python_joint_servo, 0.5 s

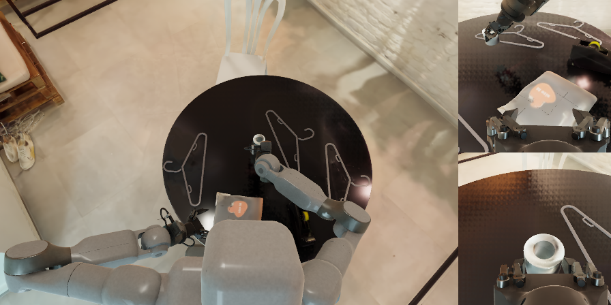R joints -11 54 -41 86 91 -24 49, 672 -119 97, 71 6 -71, 9 -100 0, 57. L joints -11 -9 89 -141 -57 16 -17, 280 74 180, 46 -62 -64, -81 -59 0, 89. Camera -2 -12 1389, 43 2 -90, 3 -100 -1
right.servo_j([-0.196, 0.951, -0.710, 1.502, 1.586, -0.420, 0.858])
right.gripper.move(0.057)
left.servo_j([-0.187, -0.157, 1.553, -2.461, -0.994, 0.274, -0.290])
left.gripper.move(0.089)

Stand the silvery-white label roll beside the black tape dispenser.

right.servo_j([-0.247, 0.876, -0.707, 1.627, 1.594, -0.392, 0.907])
right.gripper.move(0.045)
